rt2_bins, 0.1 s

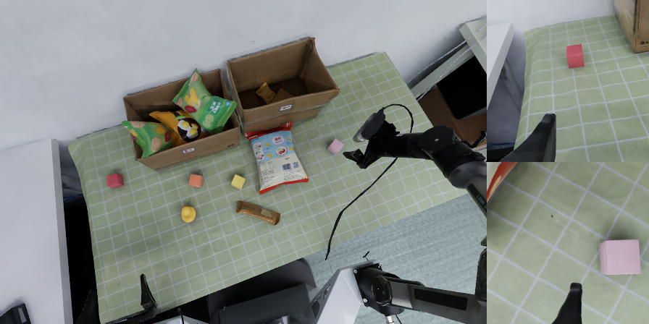R 367 -370 126, 38 23 -90, 56 -82 3, 69. L 174 314 179, 93 8 -36, 1 -98 -17, 100. Camera 236 3 763, 25 -7 -97, -26 -97 0

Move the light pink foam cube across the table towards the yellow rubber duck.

0 130 126 125 129 128 129 82 128 128 128 128 128 128 0
